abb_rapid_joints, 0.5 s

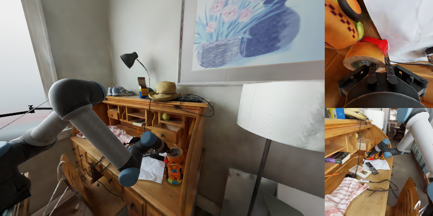R joints -236 -40 96 -180 -60 -229, 636 -470 44, 69 -12 -71, 1 99 -16, 25. Camera 93 -732 509, 84 50 -21, 51 -86 0
MoveAbsJ [-235.5,-40.1,96.1,-180.5,-59.8,-229.2], vmax, fine, tool0;
g_MoveTo 24.6;

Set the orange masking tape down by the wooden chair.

MoveAbsJ [-238.6,-42.6,102.2,-191.4,-51.4,-226.0], vmax, fine, tool0;
g_MoveTo 0.3;
